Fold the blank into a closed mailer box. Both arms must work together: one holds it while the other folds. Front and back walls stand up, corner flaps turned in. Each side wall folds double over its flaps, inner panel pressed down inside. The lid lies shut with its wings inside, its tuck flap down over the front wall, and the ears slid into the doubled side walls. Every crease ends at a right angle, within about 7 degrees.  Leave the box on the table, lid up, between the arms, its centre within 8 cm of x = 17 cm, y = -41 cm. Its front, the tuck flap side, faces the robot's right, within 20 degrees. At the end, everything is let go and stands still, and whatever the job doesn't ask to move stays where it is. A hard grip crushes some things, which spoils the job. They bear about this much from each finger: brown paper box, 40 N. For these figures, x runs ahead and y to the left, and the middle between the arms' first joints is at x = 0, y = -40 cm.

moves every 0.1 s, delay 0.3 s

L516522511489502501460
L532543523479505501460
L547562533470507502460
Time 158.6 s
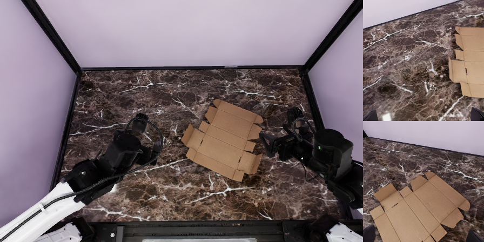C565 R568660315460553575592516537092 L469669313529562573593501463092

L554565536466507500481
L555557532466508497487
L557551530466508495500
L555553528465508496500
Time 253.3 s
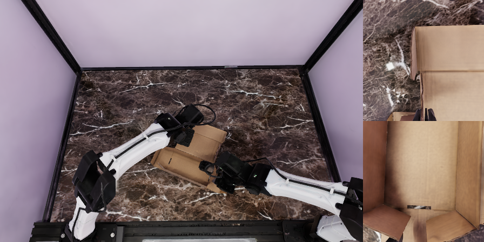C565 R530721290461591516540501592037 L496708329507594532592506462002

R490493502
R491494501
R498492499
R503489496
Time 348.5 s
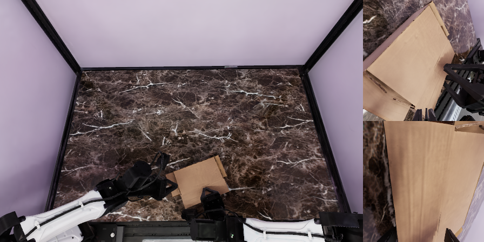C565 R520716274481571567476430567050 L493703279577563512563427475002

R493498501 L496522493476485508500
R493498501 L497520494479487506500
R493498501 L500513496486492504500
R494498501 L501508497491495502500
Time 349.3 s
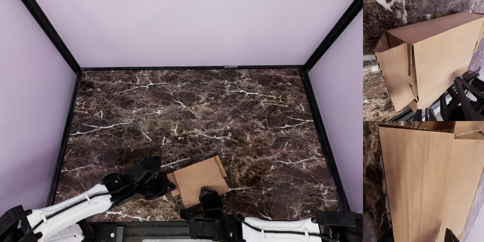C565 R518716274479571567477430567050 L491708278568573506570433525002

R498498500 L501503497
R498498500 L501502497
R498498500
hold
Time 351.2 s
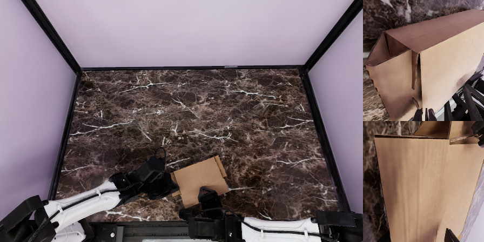C565 R517716274478571567478429567050 L494714278567574502571434526002

L497507497
L496507497
L496507497
L497504499
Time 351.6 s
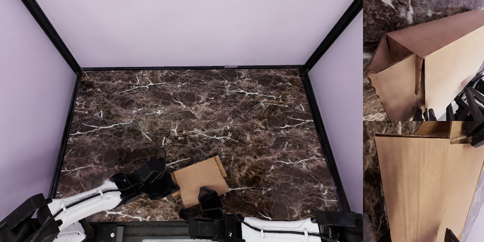C565 R518716274478571567477430567050 L494715278568573503571434525002

L497504499
L496504499
L496504499
L496504499
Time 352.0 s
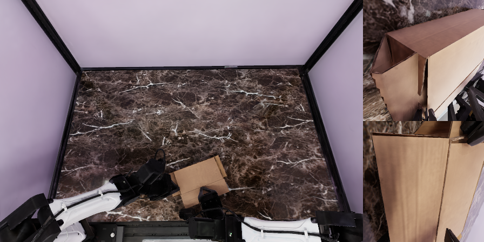C565 R518716274478571567477430567050 L494716278569572503570433524002

L496504498
L497503498
L497503498
L497503498
L497503498
L495503498
L494503497
L493504497
L492504497
L493504497
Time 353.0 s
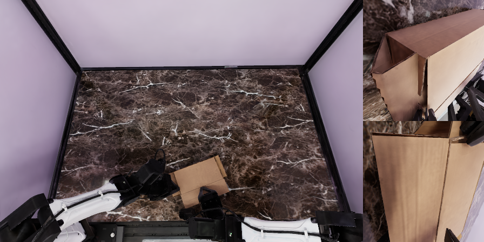C565 R518716274478571567477430567050 L494716278569572504570432524002

L494504497
R500498502 L495504498
R499496503 L495504499
R499491503500500500492 L496503499
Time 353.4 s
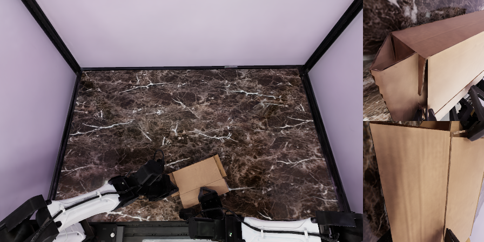C565 R518716274478571567477430567050 L493716277569573504570433524002

R499485504500500500492 L496504499
R499478504500499500494 L496503499
R499472504 L497503499
R499465505 L497502499
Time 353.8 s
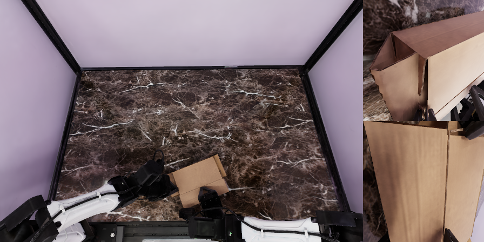C565 R517715275479571567477430567043 L493716277569573504570433524002

R498458508 L498502498
R498459509 L498502498
R499464509 L498502498
R501470508 L498502498
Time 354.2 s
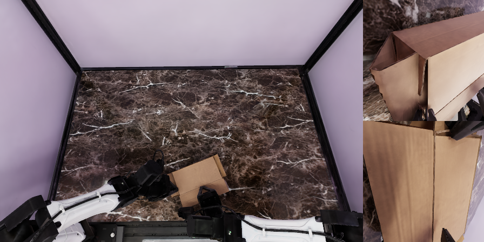C565 R516709276480572567475430567042 L493716277569573504570433524002

R501473507 L499502498
R500473508 L499501499
R499471510
R499470511
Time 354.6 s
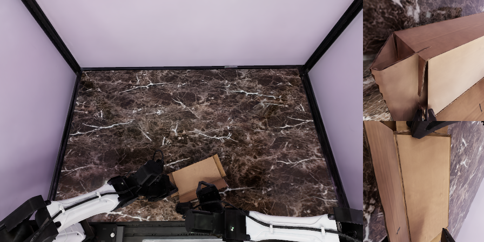C565 R515702279480571567476430567042 L493716277569573504570433524002

R498470511
R499475507
R500480503
R502485500
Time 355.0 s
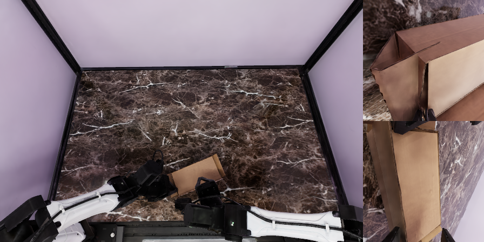C565 R514697282480572567476430567042 L493716277568573504570433525002

R502487499
R501486500500499503500
R500486500500500504500
R500487500500500504500
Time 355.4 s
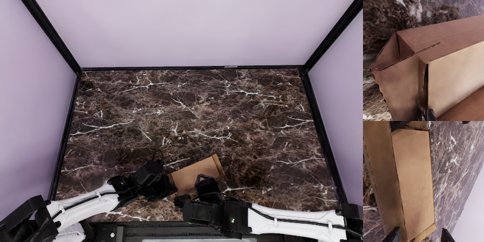C565 R514696283481572567475430567042 L493716277568573504570433525002

R500492500
R500498500
hold
R500502500
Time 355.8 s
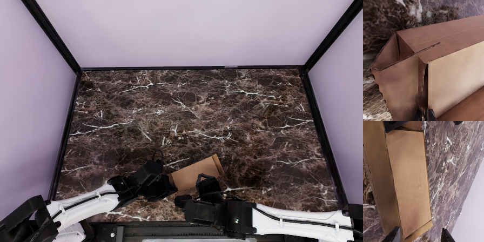C565 R515692283478571567477429567042 L493716277568573504570433525002

R500502500
R500502500
R500502500
R500502500
R500502500
R500502500
R500502500
R500502500 L501499501
R500502500 L502497501
R500502500 L503496502
L504494502
L505493503
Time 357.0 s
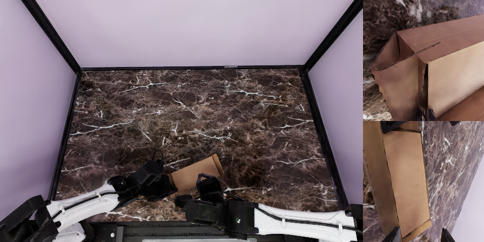C565 R515692283478571567477430567042 L493716277568573503570433525002

L507491503
L507488503
L508485504
L507481504
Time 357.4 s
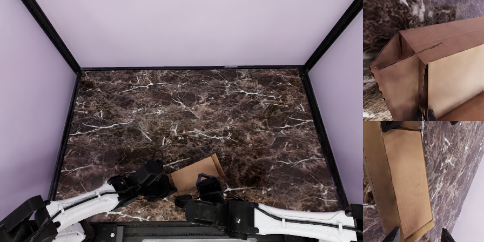C565 R515692283478571567477430567042 L492716277567574503571435525002

L507476504502500496500
L510475506503500495500
L514473509505500492500
L520471514507500490500
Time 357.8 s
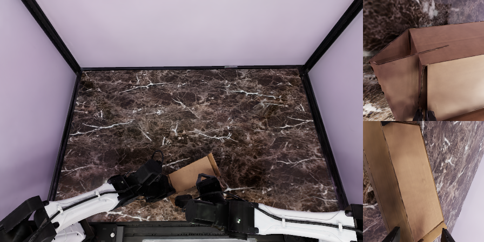C565 R515692283478571567477430567042 L489718275562578499575440528002

L524468517509500488500
L525467518509500487500
L526466519510500486500
L525468518510500487500
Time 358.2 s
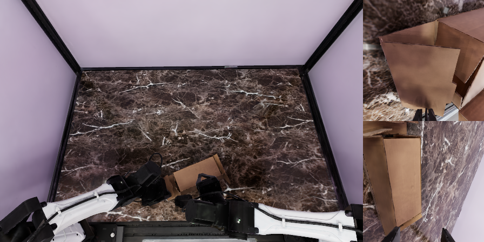C565 R515692283478571567477430567042 L486720272558581496578446531002

L521474515508500488500
L515484510506500492500
L509492506503500495500
L506497503502500497500
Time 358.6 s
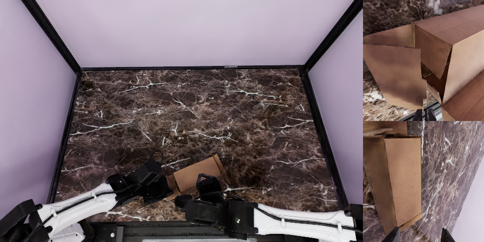C565 R514692283478571567477430567042 L490713276564577501574438527002

L504498501
hold
L500502499
L499503498
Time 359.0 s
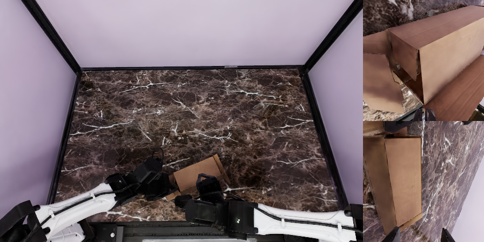C565 R514692283478571567477430567042 L493711278567574503571434525002

L499503498
L499503498
L498503498
L498503498
L498503499
L498503499
R500500500490497503490 L491492496500500501500
R500500501480495506490 L485482494501501501500
R500499501471493509493 L484477493512505502500
R499494498466490512500 L485476495523509502500
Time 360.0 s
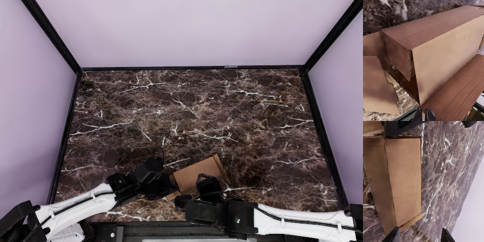C565 R514692283478572566477430568040 L493710278568573504571433524002

R497487491464488515500 L488483498531512504500
R494484486463486516500 L488492499534513507500
R493485483465485515500 L486499501535512509500
R491486483468485515500 L486500504537512509500
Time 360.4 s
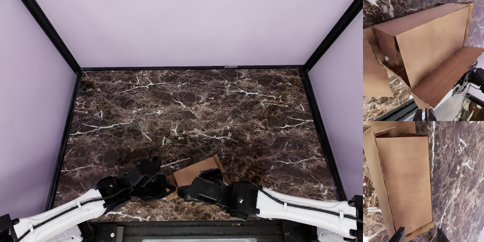C565 R516696287472585544482450585033 L492700275571569510569428509002

R491487482470485515500 L488501506536511508500
R491489482470486514500 L491501508535510506500
R491491483470486514500 L495501510533509504500
R491494484470487513500 L497500511532508503500
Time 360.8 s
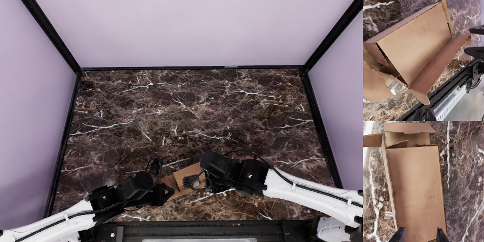C565 R517696288460590515481476595033 L490699273570568521571433479002

R493495484470487513500 L499498511531508502500
R493493484470487514500 L500495511530508502500
R493488484478489512500 L500494511529507501500
R493485484485490510500 L500493510528507501500
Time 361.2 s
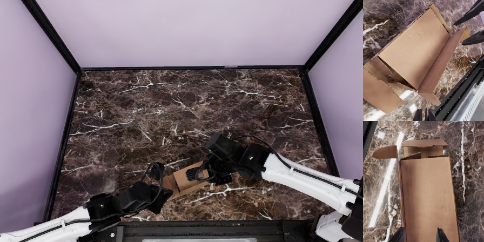C565 R517699288451587489477499597033 L489700273570564531570445455002

R493482484491492508500 L500494509527507500500
R493481486494493507500 L500493509526507500500
R494484488496494506500 L500493509526506500500
R495485489496495505500 L500492508525506500500
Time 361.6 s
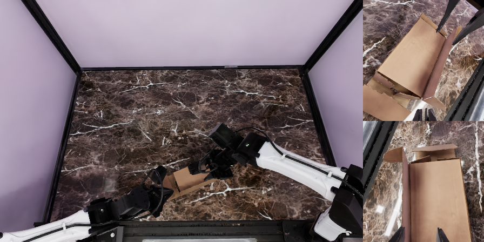C565 R517700288447581474473513595033 L489700274573558537566457438002

R495487491497496504500 L500492507524505500500
R497490493498497503500 L500493507523505500500
R498494495499498502500 L500494507521504500500
R500498497 L500496507519504500500
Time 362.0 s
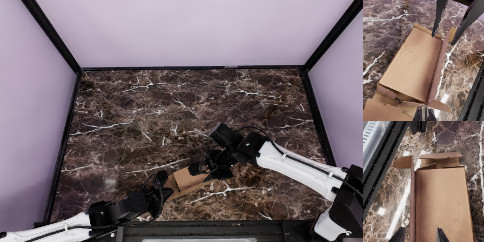C565 R516697286445578470469514594033 L490700275575551542561470426002

L500499507516503500500
L500502506514502501500
L500504506513501501500
L500504506512501500500
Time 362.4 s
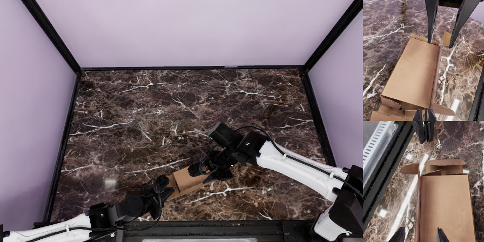C565 R515696285445577468467515593033 L490699275578544544556482419002

L500504506511501500500
L500503506510500500500
L500501506509500499500
L499501506509500499500
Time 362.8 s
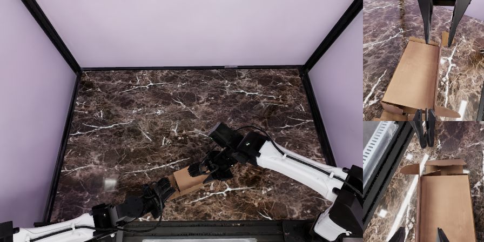C565 R515696285445577468467515593033 L491701276579541545554489416002

L498503505508500500500
L498503505508500500500
L498502505508500500500
L497503504508500500500
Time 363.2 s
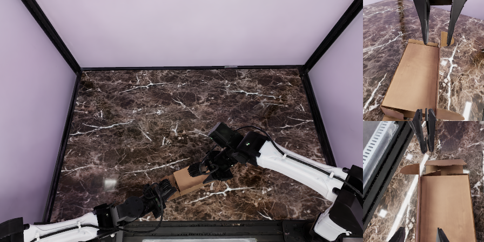C565 R515696285445577468467515593033 L492702276580539546552493415002

L497504504507499500500
L497505504506499500500
L497505504505499500500
L497505504505498500500
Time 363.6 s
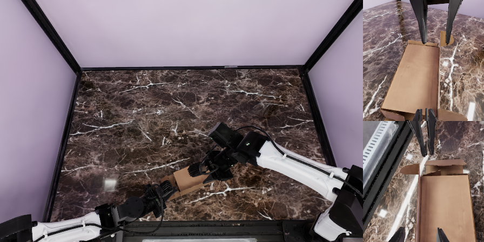C565 R515696285445577468467515593033 L493703276581537546551496414002

L497506504504498500500
L496506504504498500500
L496507504503498500500
L495506503504498500500
